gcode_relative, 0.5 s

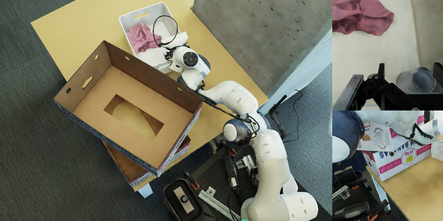R 912 -218 127, 61 -23 -76, -27 -96 7, 74. Camera 241 366 1509, 28 -22 -93, -61 -79 1

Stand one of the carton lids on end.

G91 G1 X-36.5 Y2.5 Z112.2 A0.5 B0.2 C-0.9 S59.8
